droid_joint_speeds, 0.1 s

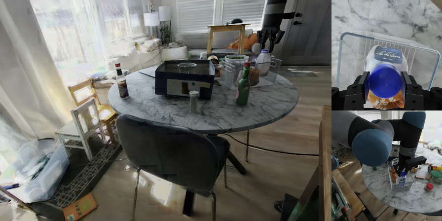R joints -236 -72 97 -114 -90 63, 437 -415 175, 0 0 -100, -87 48 0, 37. Camera 277 586 334, 58 -66 -49, -77 -63 -7

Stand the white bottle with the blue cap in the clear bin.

[0.00, 0.03, 0.04, -0.06, 0.00, 0.00, 1.00]
